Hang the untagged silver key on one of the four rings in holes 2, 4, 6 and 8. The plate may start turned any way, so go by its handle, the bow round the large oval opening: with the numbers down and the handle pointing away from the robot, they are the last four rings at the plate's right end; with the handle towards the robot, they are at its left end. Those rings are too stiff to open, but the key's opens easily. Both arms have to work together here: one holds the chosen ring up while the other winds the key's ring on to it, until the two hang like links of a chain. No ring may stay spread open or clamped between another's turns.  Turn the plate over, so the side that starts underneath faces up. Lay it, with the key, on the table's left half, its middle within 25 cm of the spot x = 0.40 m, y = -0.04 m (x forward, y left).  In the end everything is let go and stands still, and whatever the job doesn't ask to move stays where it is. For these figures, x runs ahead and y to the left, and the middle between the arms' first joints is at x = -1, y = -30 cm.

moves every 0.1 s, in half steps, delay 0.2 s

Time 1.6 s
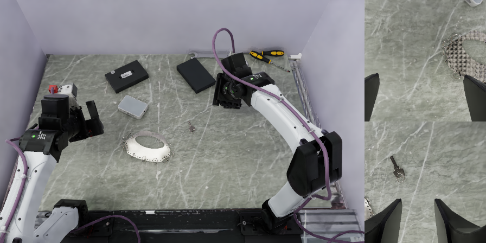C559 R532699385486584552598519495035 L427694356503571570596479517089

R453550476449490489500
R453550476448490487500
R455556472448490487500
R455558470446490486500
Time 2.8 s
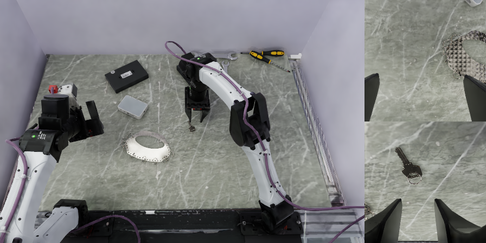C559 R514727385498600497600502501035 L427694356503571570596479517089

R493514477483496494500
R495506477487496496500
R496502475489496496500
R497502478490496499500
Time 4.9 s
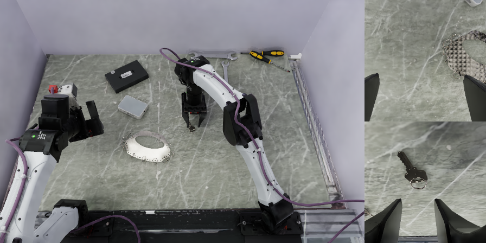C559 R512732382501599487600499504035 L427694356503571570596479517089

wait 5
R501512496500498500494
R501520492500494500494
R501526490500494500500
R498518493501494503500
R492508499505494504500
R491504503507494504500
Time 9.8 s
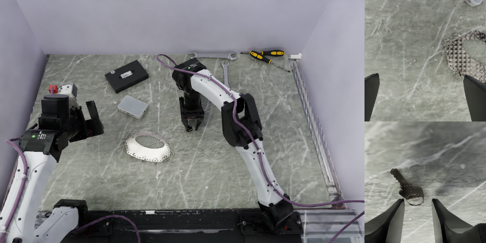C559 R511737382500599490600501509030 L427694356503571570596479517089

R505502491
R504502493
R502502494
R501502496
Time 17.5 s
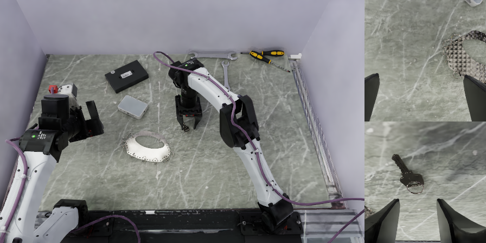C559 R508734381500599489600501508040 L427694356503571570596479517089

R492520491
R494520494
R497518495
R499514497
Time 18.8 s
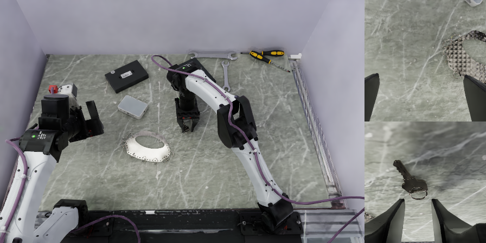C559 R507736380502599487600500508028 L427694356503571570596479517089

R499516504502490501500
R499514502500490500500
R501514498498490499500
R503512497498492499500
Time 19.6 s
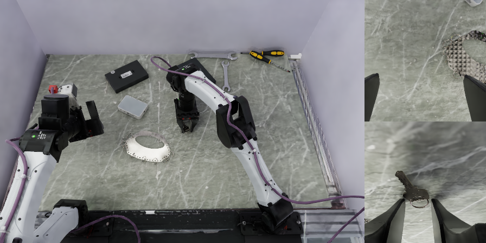C559 R507739380501599487599500510028 L427694356503571570596479517089

R501504498
R503504497
R505504497
R503504497
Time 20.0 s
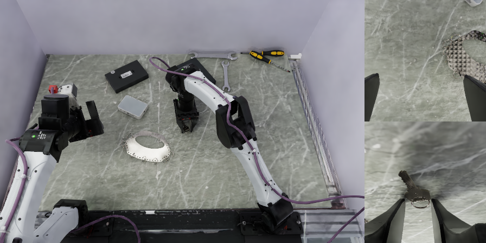C559 R506739380501599488599501513028 L427694356503571570596479517089

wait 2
R503500497
R503500497
R504498495
R504498493
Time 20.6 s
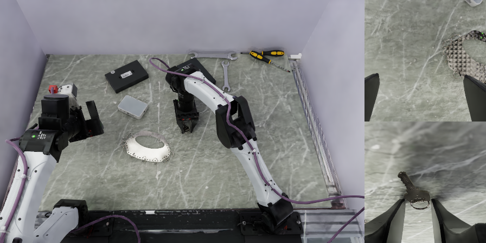C559 R506739380501599487599501514028 L427694356503571570596479517089

R504498493
R504498493
R504498495
R504498495
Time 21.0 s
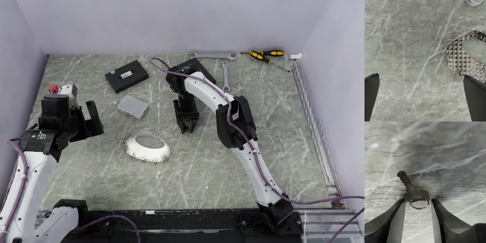C559 R506739380501599488599501514028 L427694356503571570596479517089

R504498495
R504498495
R504498495
R504498495
R504498495
R504496495
R504496495
R504494495
R504494495
R504494495
R504494495
R504494495
R504494495
R504494495
R503494497
R503494497
R503494497
R501494498
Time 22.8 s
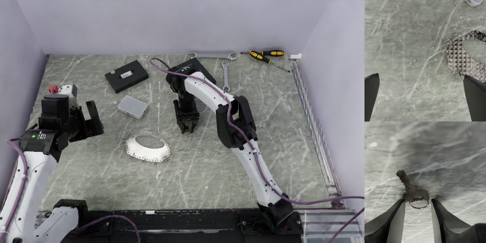C559 R507739380501599487599501514028 L427694356503571570596479517089

R500494500
R499494502
R499494504
R498496506
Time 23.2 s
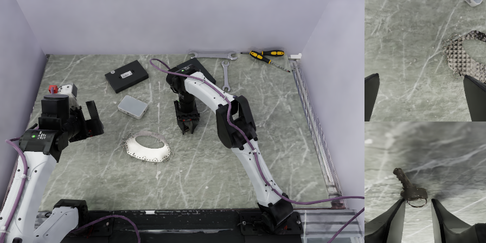C559 R507739379502599486599500514028 L427694356503571570596479517089

R496496505
R496496505
R496496507
R496496507
R495496509
R494498511
R495498509
R498502506
R502506501
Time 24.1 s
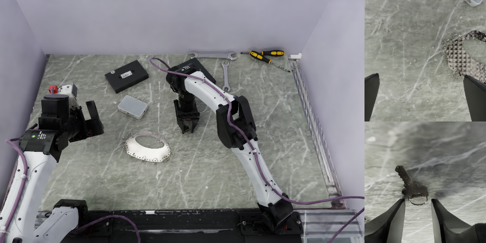C559 R507738380501599487599501514028 L427694356503571570596479517089

R501506503
R499506502
R499506502
R502510501
R503512499
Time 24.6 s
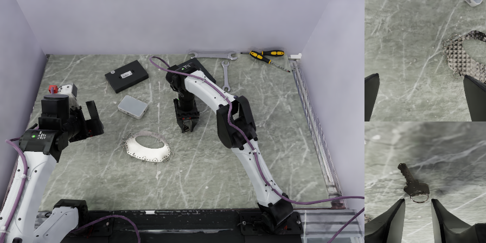C559 R506737380501599488599501514028 L427694356503571570596479517089

R503514497
R503510497
R503504499
hold
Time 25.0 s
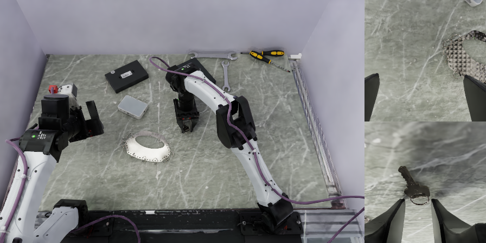C559 R506738380501599487599501514028 L427694356503571570596479517089

hold
R500500500
R501502498
hold
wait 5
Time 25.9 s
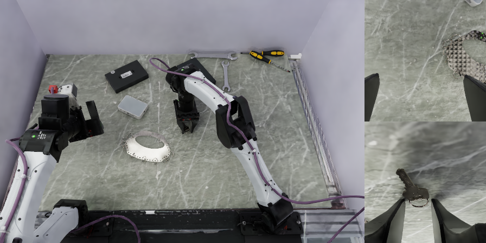C559 R507739380502599486599500514028 L427694356503571570596479517089

R499498504
R499498504
R499498504
R497498503
R497498503
R497498503
R497498503
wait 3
R499498502500500500494
R499498502500500500494
R499498502500500500487
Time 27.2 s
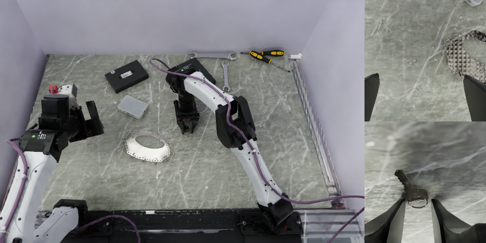C559 R507739379502599486599500514028 L427694356503571570596479517089

R499498504502502501487
R497498503502502501488
R497498503502502501489
R497498501502500501494
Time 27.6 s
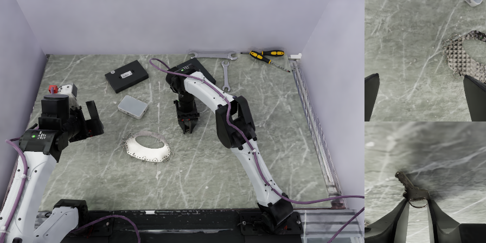C559 R507739379502599486599500514020 L427694356503571570596479517089

R499498502502502501494
R499498502500502500494
R500498500500502500504
hold
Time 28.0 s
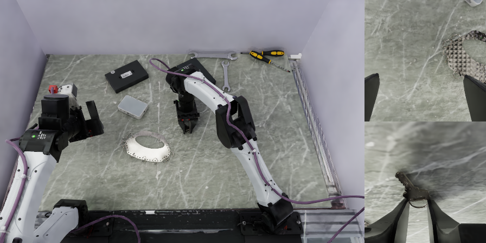C559 R507739380502599486599500514020 L427694356503571570596479517089

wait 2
R500468500501502503500 L519498500506508500460
R500438500503504505500 L539496503512516502460
R497412501503504509500 L556494504516522501460
R499388496503508516500 L565490507521526501462
R502376488501512522500 L561488512525526502466
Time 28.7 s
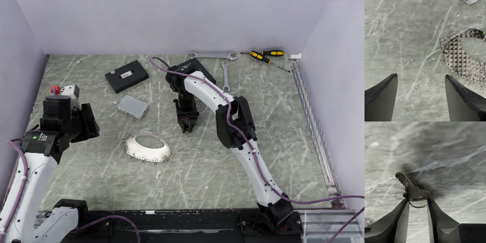C559 R506737381501599488599501513020 L430694356506570571597479512048

R508380484499516523500 L556486515525522502481
R506386483501520530500 L558486515527524503500
R503398480501524536500 L562482517527524503500
R498412476499526540500 L562482517528524503500
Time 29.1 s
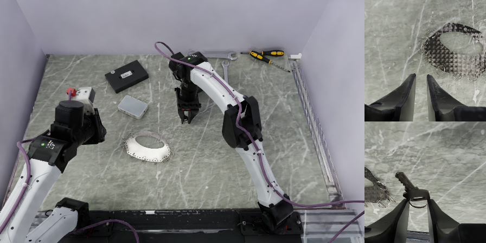C559 R505722382490599494599511508020 L440694355517564575598479496013

R489420482504526546500 L558482517528524503500
R482432492507526549500 L551482517527522503500
R477442494508526551500 L549480517527520503500
R473448497508526551500 L549480517527520503500
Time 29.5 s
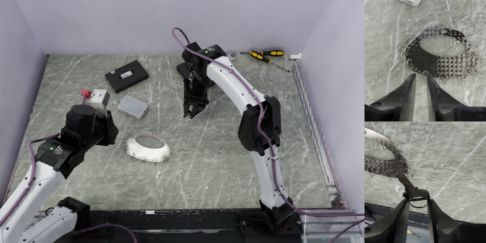C559 R506708378473596498596527496020 L450694356527558577596480481013

R470450501509528554500 L550482515525520502500
R468452502511528554500 L545484515525518502500
R466454501513528555500 L544484515523518501500
R465456505515526556500 L544486513523518501500
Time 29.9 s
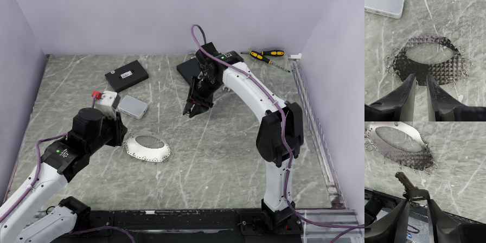C559 R505701376454589506587546484020 L457692356535551578594482470013

R464456507515526556500 L544488513522518503500
R464458507515526556500 L547488512520518503500
R466460507517526556500 L545486511520518503500
R465462505517526556500 L542486512521518501500
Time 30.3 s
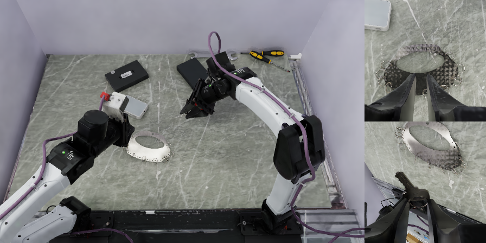C559 R503697373438576518572565475020 L463691357542546578591485460013

R465460505519526557500 L543486510521518501500
R461460504519526557500 L544488508521518501500
R460458501521526556500 L548486508521520501500
R457460496523526556500 L546486507519520500500
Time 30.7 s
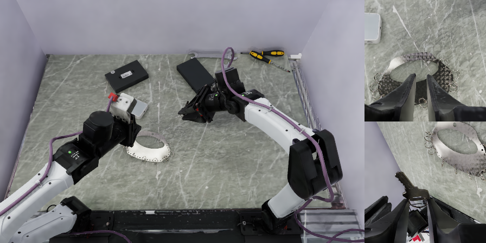C559 R501696372427561532552579468020 L468691358547541578587489453013

R459460497524528554500 L546486507519518500500
R462462500524530554500 L547486503519520500500
R466460501525532557500 L550486502520520498500
R468460502526532555500 L546488503520520498500
